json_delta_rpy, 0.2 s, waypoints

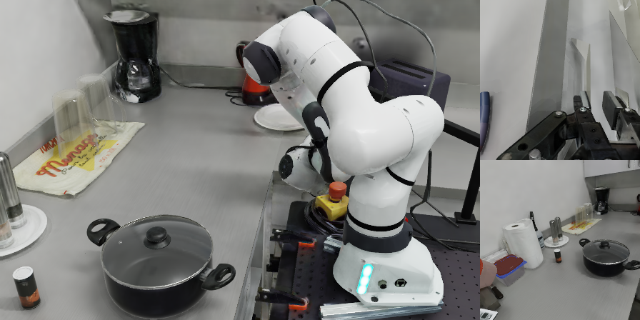R -27 -506 -65, -71 -45 -54, -4 80 -60, 21. Camera 112 862 834, 16 -85 -50, -98 -18 0

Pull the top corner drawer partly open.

{"arm": {"position": {"x": 2.2, "y": 46.8, "z": -5.2}, "rotation": {"roll": 15.9, "pitch": 1.7, "yaw": -2.3}, "grip": 0.23}}
